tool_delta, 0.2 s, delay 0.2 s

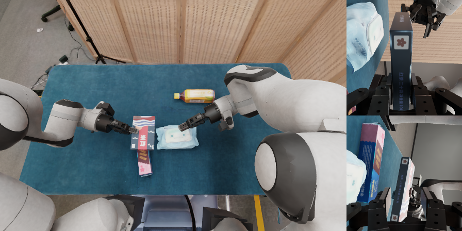R 29 693 230, -90 21 -37, -15 -97 -18, 38. L -180 722 222, 96 6 -26, 6 -100 0, 17. Camera 867, -2 93 38, 100 2 0

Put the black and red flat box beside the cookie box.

R500495491508503485496 L483490456517499495483
